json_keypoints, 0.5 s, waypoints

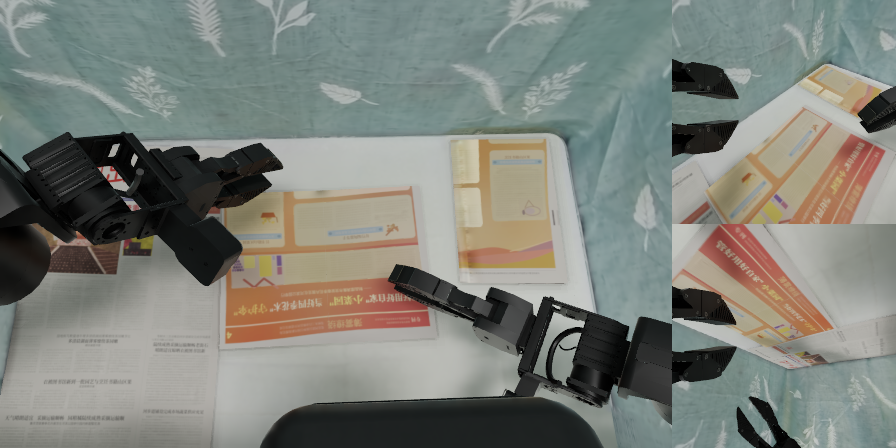R 249 -71 129, 47 77 -44, 23 38 90, 29. L 391 113 211, 44 -52 -73, -46 56 -68, 29. Camera 156 29 761, 28 -1 -96, -5 -100 0
{"right": {"points": [193.2, -163.2, 182.0, 243.8, -80.6, 107.1, 255.2, -62.1, 151.3]}, "left": {"points": [338.0, 174.9, 298.5, 380.1, 126.6, 194.1, 402.8, 99.0, 227.4]}}

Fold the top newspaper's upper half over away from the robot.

{"right": {"points": [86.4, -235.9, 117.8, 141.8, -164.0, 36.1, 156.4, -145.5, 74.9]}, "left": {"points": [366.3, 92.4, 176.2, 406.4, 44.7, 70.7, 429.8, 16.3, 104.1]}}
